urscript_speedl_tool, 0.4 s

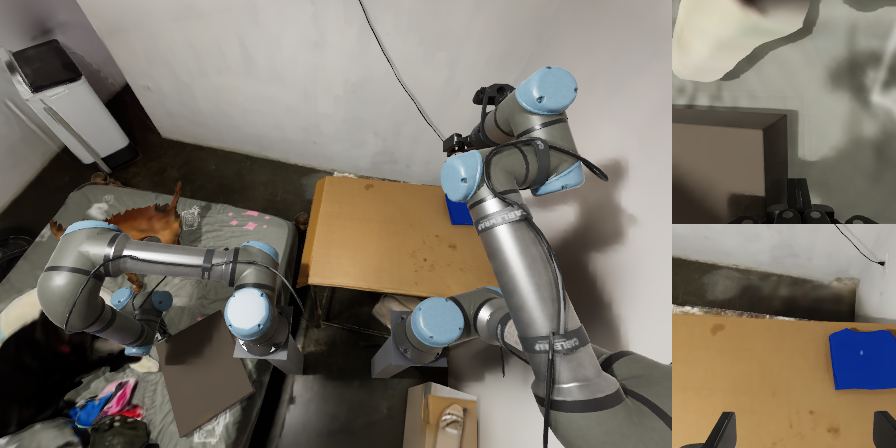R 342 552 561, 4 88 47, 100 -1 -5, 88. L -709 1343 266, 15 96 -24, -50 29 82, 0. Camera 1874, 1 85 53, 100 -1 0

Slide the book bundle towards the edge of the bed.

speedl(in_tool([0.000, 0.000, 0.000, 0.00, 0.00, 0.00]), a=5) # right
rq_move(0) # right
speedl(in_tool([0.000, -0.049, -0.009, 0.00, 0.00, 0.00]), a=5) # left
rq_move(255) # left
